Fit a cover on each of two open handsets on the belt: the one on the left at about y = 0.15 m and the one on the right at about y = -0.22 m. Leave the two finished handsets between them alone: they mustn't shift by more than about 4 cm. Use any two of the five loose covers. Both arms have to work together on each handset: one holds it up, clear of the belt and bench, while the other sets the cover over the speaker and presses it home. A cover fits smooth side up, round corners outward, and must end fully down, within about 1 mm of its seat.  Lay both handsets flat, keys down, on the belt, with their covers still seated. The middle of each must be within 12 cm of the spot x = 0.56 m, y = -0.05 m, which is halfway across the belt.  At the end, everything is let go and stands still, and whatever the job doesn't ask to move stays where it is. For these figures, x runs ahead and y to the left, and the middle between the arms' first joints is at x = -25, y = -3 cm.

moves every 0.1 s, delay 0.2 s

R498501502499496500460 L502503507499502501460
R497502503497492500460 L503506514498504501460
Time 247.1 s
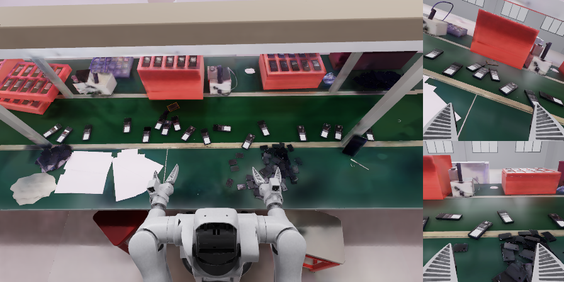C560 R560779367500539592600501500119e539734207 L426779366499537593594469513119e444735206

R496502505497491500472 L506508525498506502471e463540524
R495502506497491500500 L509508534498508503500e454549535
R495502505498492500500 L511509533497509504500
R495501506498491500500 L510508534497509504500
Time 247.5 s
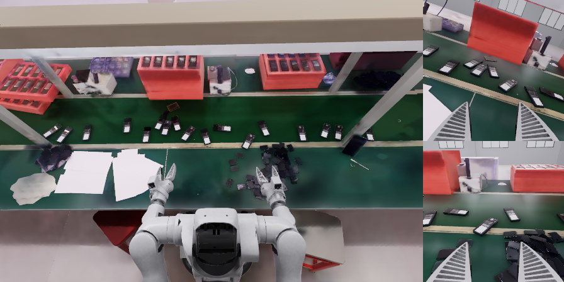C560 R559781368490543590599501511073e545740210 L428783374504541591596473508072e436746213

R495503506496489499500 L509509536498509504500
R494504507496488499500e541526523 L509509538498510504500
R495501505498492499500e529514514 L506504524499506502500e475518534
R496502505498492499500 L506503525499506503500
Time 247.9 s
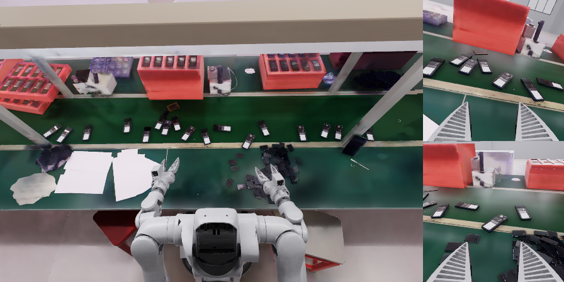C560 R557782370478547585597501525073e554749216 L431789386513546588597478498072e423760230

R496503505496489499500 L506510529497508504500
R496504507496488499500 L507511536497510505500
R497501505498492499500 L505504524499506503500
R497501505498492498500e528503516 L506504524499506503500
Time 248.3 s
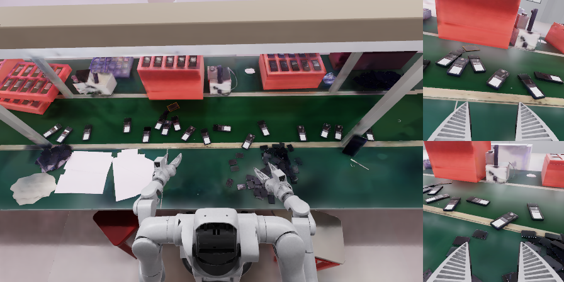C560 R556783371467551579593501538073e567754223 L433793397519550584598482489072e413766245

R496503505497490498500 L508510529498508504500e471498540
R496504506496488498500 L507512535498510505500e465494548
R498502504498492499500 L502505523499506504500
R498501505498492498500 L503504524499506503500
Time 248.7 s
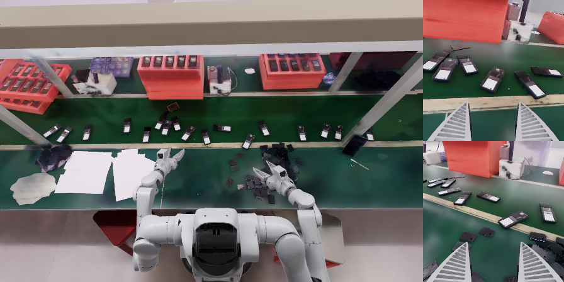C560 R554784373458555572587501550073e579756231 L436797407525554580597486479072e404767260

R496502506498490498500 L508510529498508504500
R497502507497488497500 L505511536498510505500
R499500505498492498500 L500503525500506504500e479486529
R498499506499492498500 L498503525500505505500
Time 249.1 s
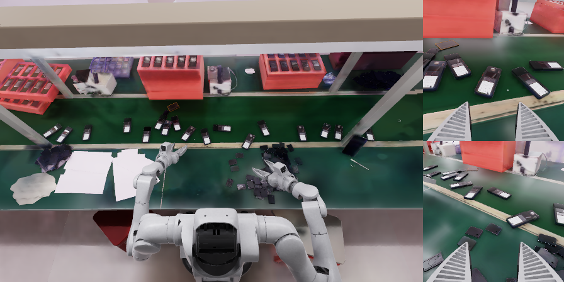C560 R552786374450559564580501561073e589756240 L439802416532558575594489469072e396764274

R496502505498490498500 L505509529499508505500
R495502507498488497500 L504508537499509505500
R494502508497485496500 L501507539500509506500
R494502509497482495500 L501506540500509506500
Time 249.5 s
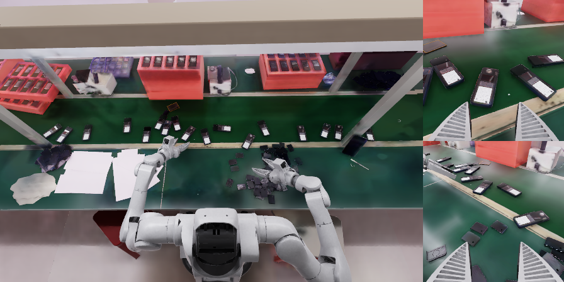C560 R552787375446562557573501569073e597753248 L441806425535561571592493461072e390759286

R497500509499488496500 L497501528501505504500
R498500509499488496500 L495496521501503503500
R495503508498484495500 L500501514500503502500
R497502512499481494500 L499498511
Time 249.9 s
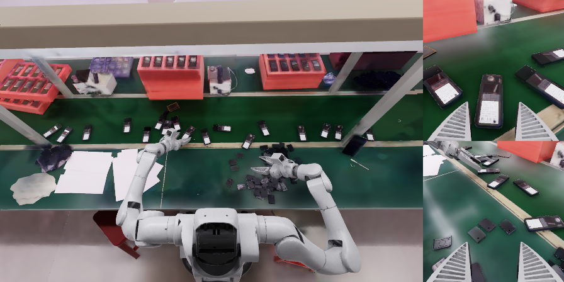C560 R549789377438567540556502583073e608747263 L443810436539564566587498451072e387752301

R497501513499481493500 L498497506
R498499515500482493500e519464548 L499498502
R498497516501482493500e515464548
R500497516501481492500
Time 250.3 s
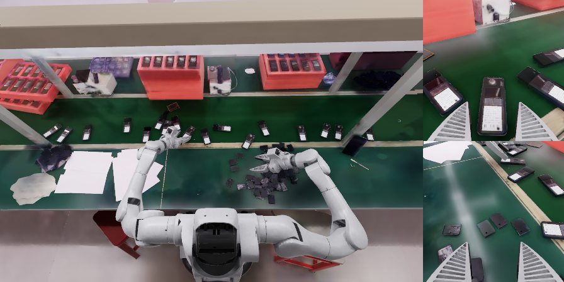C560 R546793379435573520533503594073e614738279 L442809439539564566586498450072e387751304

R500491520502481493500
R500485526505481493500
R496485528506480494500e487503551
R490486526505481496500
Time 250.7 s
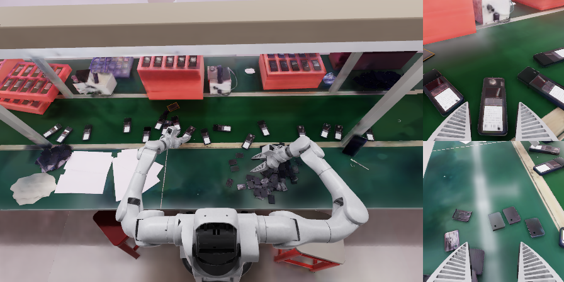C560 R546798380440580501508505600073e616731296 L442809439539564566586499450072e387750304

R494486527506482495500
R496484528507481494500
R496484528507480494500e492460546
R495484529508479494500e488460546
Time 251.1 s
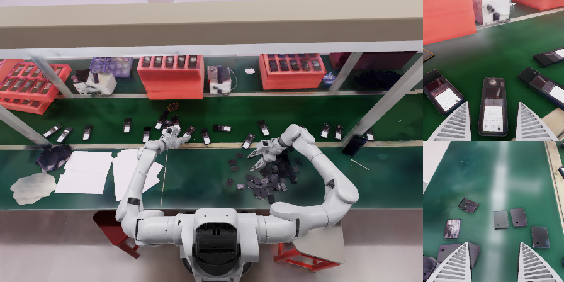C560 R542800382446583487486506599073e613728311 L442809439539564566586499450072e387750304

R494484530508478494500e484461545
R491484530509479495500
R490487525508480496500
R492497516505480495500
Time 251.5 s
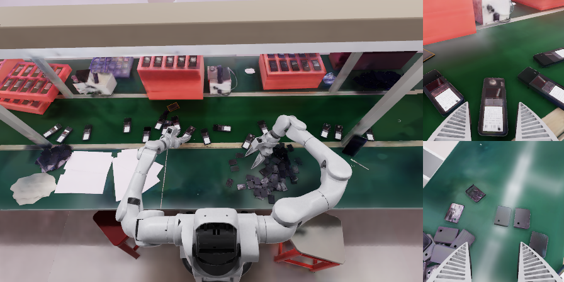C560 R541799389459589478457502590073e607715328 L442809439539564566586499450072e387750304

R492498515505480495500
R490497514506481496500
R491500512506481496500
R493503510505480496500
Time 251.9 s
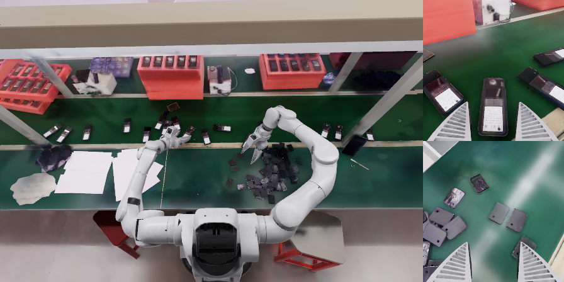C560 R538800393472592475435501576073e598708339 L442809439539564566586499450072e387750304

R493504510505480496500e475490520
R493503510506480496500
R492502512507480496500
R492503510506481497500
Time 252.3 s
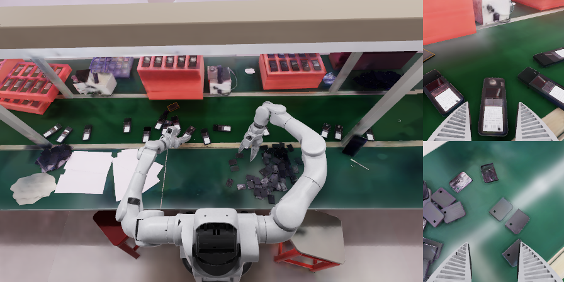C560 R537802397484596475417501556073e590706346 L442809439539564566586499450072e387750304

R491504509506481498500
R491505508506481498500e481489511
R491505508505481498500e481486511
R494498509504487499500
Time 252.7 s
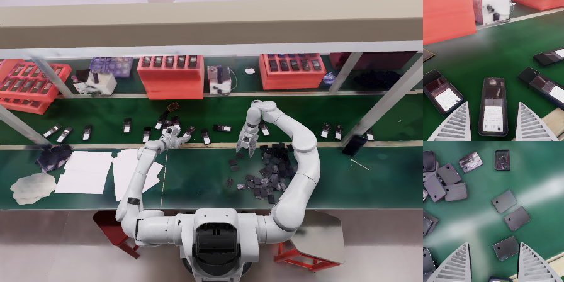C560 R534805400494598480406501533073e583704350 L442809439539564566586499450072e387750304

R494499507504489500500
R498502506504489499500
R495502504503489500500e491488505
R495500503502493500500e492486504
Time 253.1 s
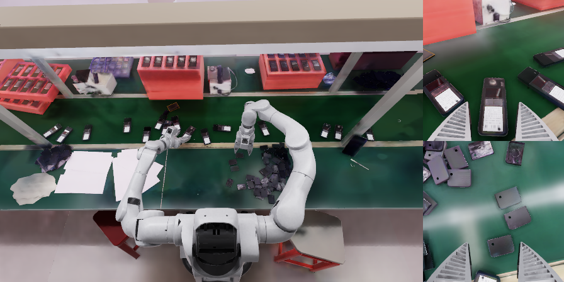C560 R533806403499599485401501516073e579701353 L442809439539564566586499450072e387750304

R497497506503493499500
R497499506503491500500
R497500502502493500500
R496500502502494501500
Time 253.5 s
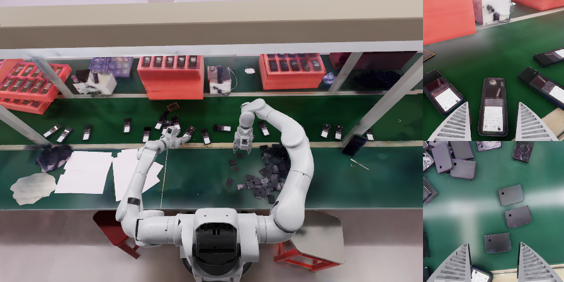C560 R532806404500599489400501505073e576699354 L442809439539564566586499450072e387750304

R496502503502493500500
R497500502501495500500
R497500499
R499501499
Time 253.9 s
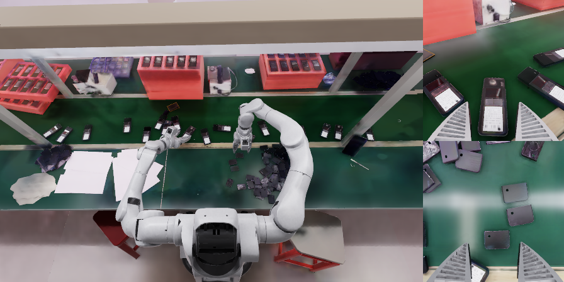C560 R531807406501600491400501498073e576699354 L442809439539564566586499450072e387750304

R499501499
R499500499
R498500499
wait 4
R500505499500500500488 L502504504500501500489
R499510498500500500488 L505507508500501500489
R499515498500501500500 L505509512500501500495
R499516499 L506508512
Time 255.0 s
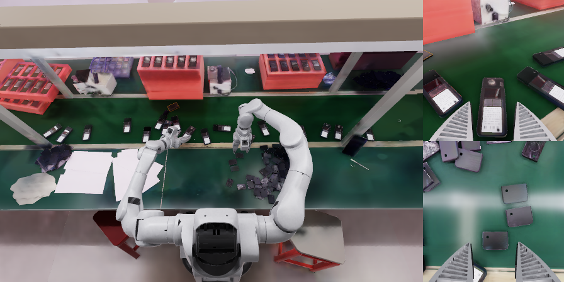C560 R531808405501600491400501497063e575699354 L443810440540564565586499449063e387750305

R499514500 L505507511
R499511500501502500500 L505506509
R499508501 L504504506
R500506501 L504502505
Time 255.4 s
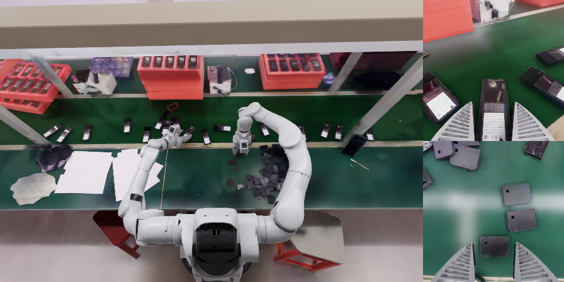C560 R530814404501600491400501497060e575702354 L445814444540564565586499448060e389750309

R501506501 L503503504
R501506501 L503504504
R501505501 L502503503
R501504501 L502501502
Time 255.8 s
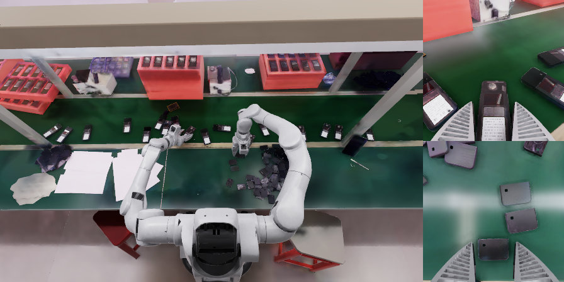C560 R530816404501600491400500498060e575703354 L446816446540564565586499448060e390750311

R501504502
R501505501
R501505501
R501503501
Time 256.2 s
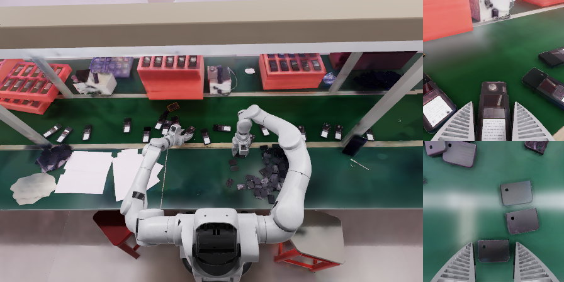C560 R530817404501600491400500498060e575704354 L446816446540564565586499448060e391751311

R501502502
R501502502
R501502502
R501502502
R501502502
R501502502
R501502501
R501502501
R501502502
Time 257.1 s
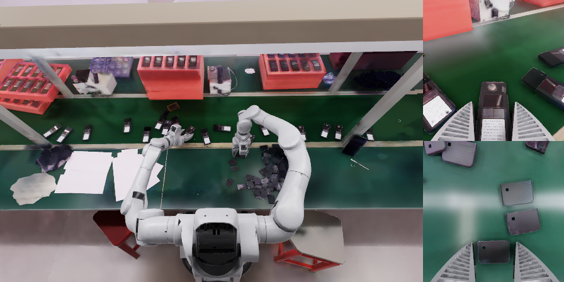C560 R530818404501600491400500498060e575704354 L447816446540564565586499448060e391751311

R500501502
R500501502
R501502502
R501501501
R501500501
R500500502500501500477 L500500500500500500474
R500500502500501500477 L500500500500500500474
R501500500500500500490 L500500500500500500487
R501500499500500500493 L500500500500500500487
R501500499500500500493 L499500500500500500487
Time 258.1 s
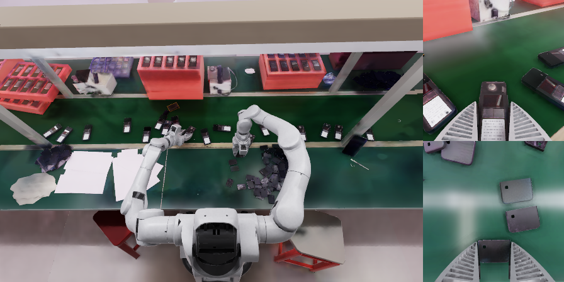C560 R530817404500600492400500499046e575704354 L447816446540564565586499448048e391751311

R501500500500500500493
R501493500 L500492500
R501485500 L500485500
R497480501500508500490 L505479492501508500490
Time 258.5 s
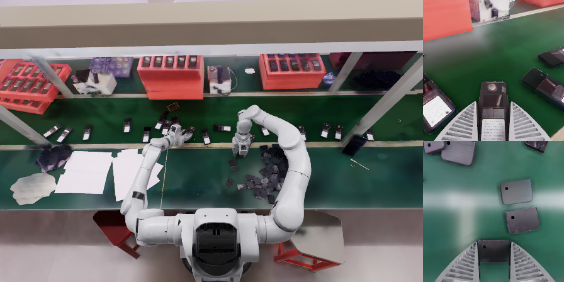C560 R530817404500600492400500498046e575703354 L447815446540564565585499448048e390750311

R494480502500516500490 L510477483500515500490
R489482505501520499490 L513482475500518500490
R486483505501520499490 L515486472501518500490
R483486504501520499490 L518492468500519500490
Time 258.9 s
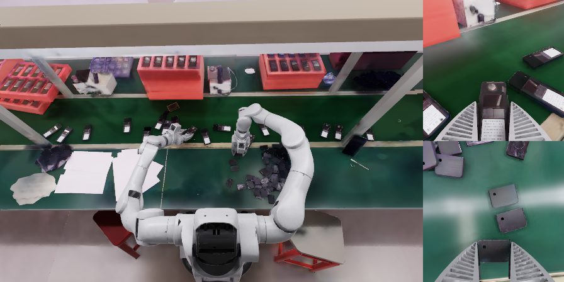C560 R526810403498600491401500515046e577699353 L450808440550564558576499435048e386745311

R483488504501520499490 L518495467500519500490
R490493503501512499490 L508496482501511500490
R489493503501512499490e495485502 L507497483501511501490
R482491502500517500490e493483502 L514498473500516501490
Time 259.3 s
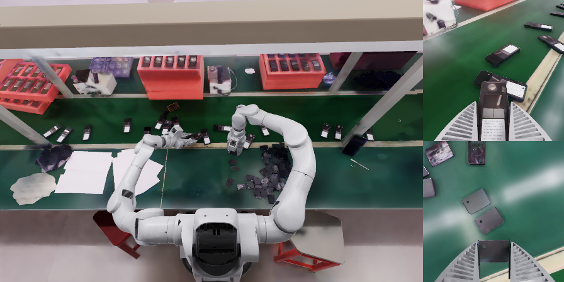C560 R520806404497600492408500538046e578695353 L458806429563564545559499419048e381739311

R487491506502511500490 L509497483500511500490
R488493505502511499490 L508496484500511500490
R484493503500517499490 L515497474500516500490
R488494502500512499490 L510495483501511500490
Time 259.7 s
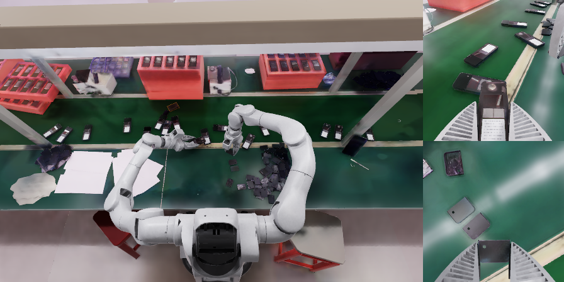C560 R514804404495600492415500552046e576691354 L462805422569564534545499411048e380736312

R487493503501512499490 L509495483501511500490
R482492502501516500490e489487502 L514497473500515500490
R478490503501519500490e486487503 L515496473500516500490
R480490504501520499490 L513495478501514500490
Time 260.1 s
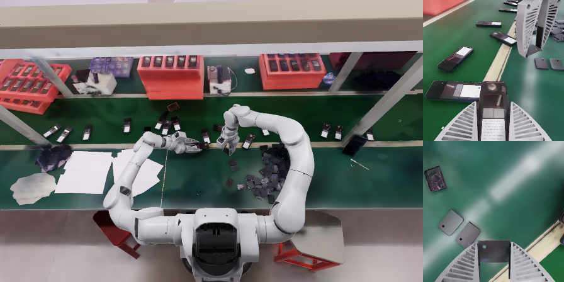C560 R507802403493600493429500570046e573689355 L469805411575564518524499403048e380734315

R478490503501520499490 L509495486501510500490e499487510
R478491502501520499490 L507497491501506500490e497485509
R478492502501519499490 L499494500
R479493502501519499490 L499495501
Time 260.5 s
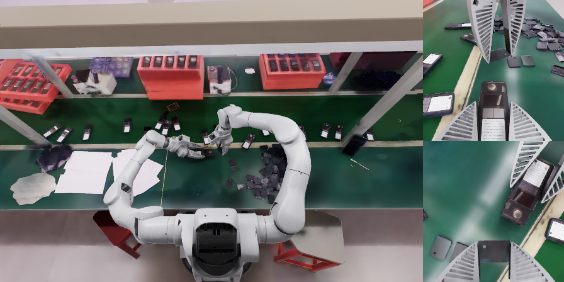C560 R498799404492600495451501587046e567687356 L473805403576564507509499400048e381732318

R480495502500519500490 L501497500
R483497501500517500490 L502497500e498491505
R488499500500513499490 L502498500e498489505
R490501499500510499490 L497496503
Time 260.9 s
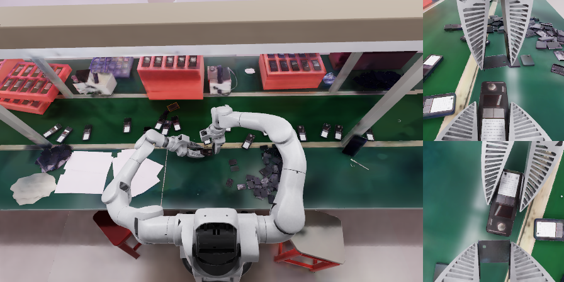C560 R490796405491600498474500597046e560687357 L473805403576564506509499400048e380729318

R491503500500509499490
R492503499500508500490 L501501498
R493503499500506500490 L501502498
R496504499499504500490 Le499490505
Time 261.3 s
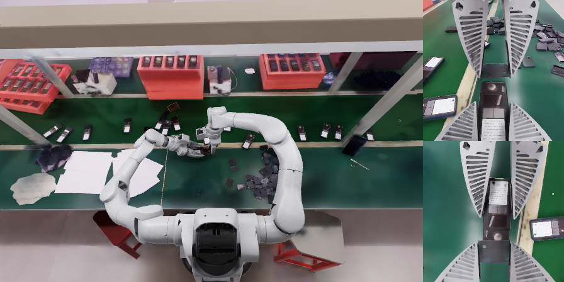C560 R486796405491600499487500599046e556688358 L473803404576564507509500400048e379727319

R497505499 Le498488505
R497505499 L497496505
R496505498
R497503498
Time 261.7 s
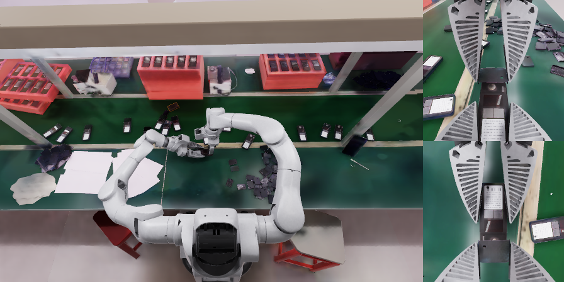C560 R485798405491600499490500599046e554690358 L473803404576564507509500400048e379725320

L501501498
hold
hold
hold
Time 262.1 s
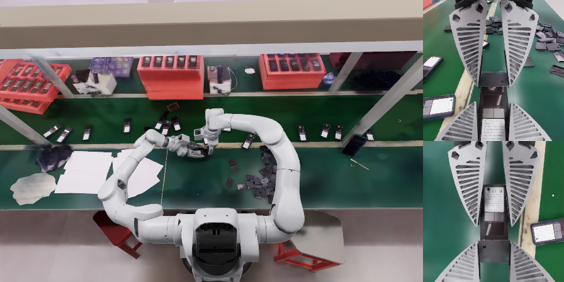C560 R484799405491600499490500599046e553691358 L473803404576564507509500400048e379725320

hold
hold
hold
R500503501
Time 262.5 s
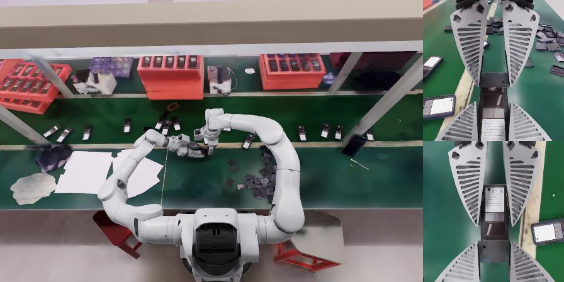C560 R484799404491600499490501599046e553691358 L473803404576564507509500400048e379724320

R499507501500501500490
R499508500
R500508499
R500507500
R500506500
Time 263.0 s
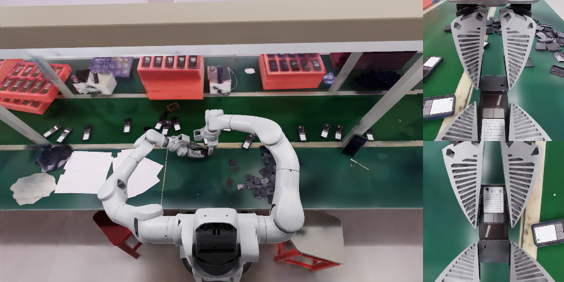C560 R483801405491600499491501600046e552693359 L473803404576564507509500400048e379724320

R501505500
R501505500
R501506500
R501505500
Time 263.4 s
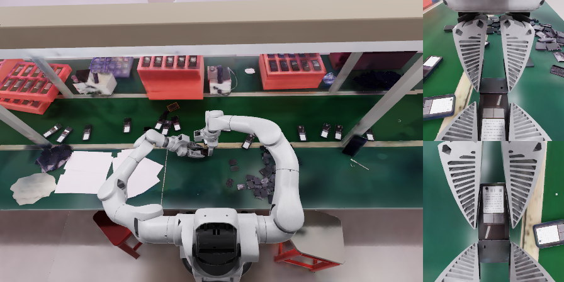C560 R483803405491600499491501600046e552694359 L473803404576564507509500400048e379724320

R501503500
R500502500
R500502500
R501502500
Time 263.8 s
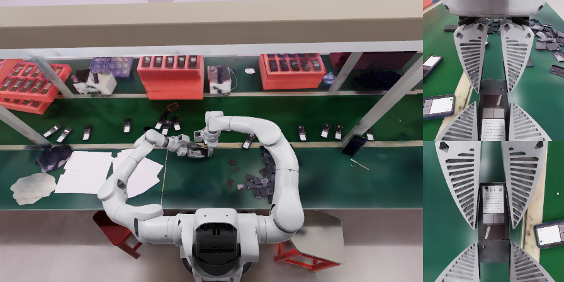C560 R483804405491600499492501600046e552694359 L473804404576564507509500400048e379724320

R501502500
R501502500
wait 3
R501501500500500500517
R501501500500500500517
R500501500500500500513
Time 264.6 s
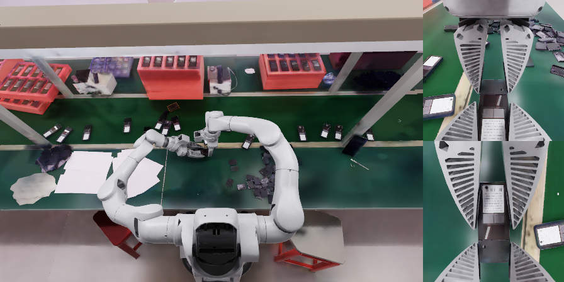C560 R483804405491600499491501600048e552695359 L473804404576564507509500400048e379724320

hold
hold
hold
hold
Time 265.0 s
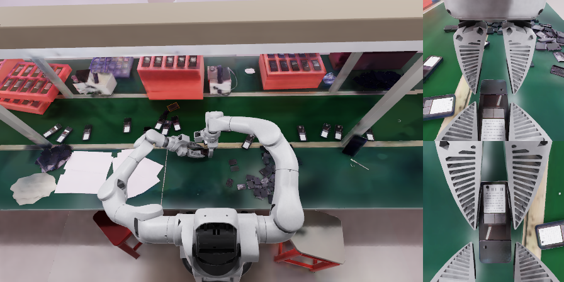C560 R483804404491600498491501600060e552694359 L473803404576564507509500400048e379724320

R501491501500500500512
R502483501500500500512
R505480500500493500507
R507481498500485501500
R511485495500481501500 L501501507500498500490
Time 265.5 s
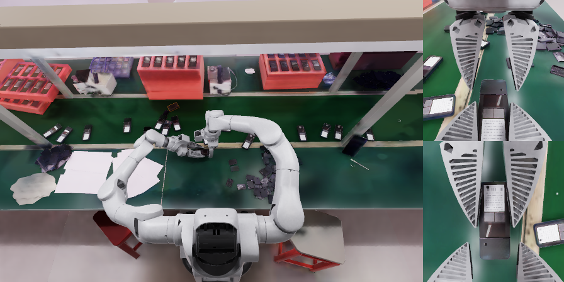C560 R484801404491600498488501599072e554692358 L473803404576564507509500400048e379724320

R515488493500481501500 L503501513500495500490e502496505
R516493492500482501500 L507502525499489500490e503499506
R515495492500482502500 L507501534500485500490
R510496494500488501500 L507501525500489500490
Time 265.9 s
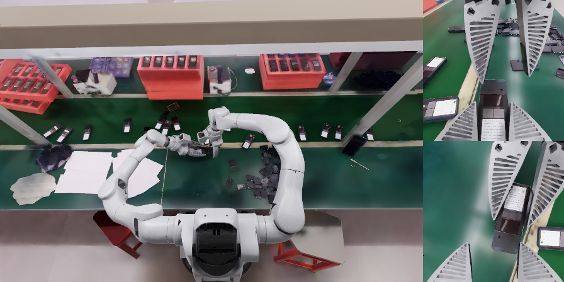C560 R490797401491600495462501592072e561687357 L474804409576564512516500401048e379725321

R510497494500489501500 L508504523499490500490
R513499493500486501500e515500497 L509504530499486500490
R512499493499488501500 L509503528499487500490
R511500493499488501500 L510503526499488500490
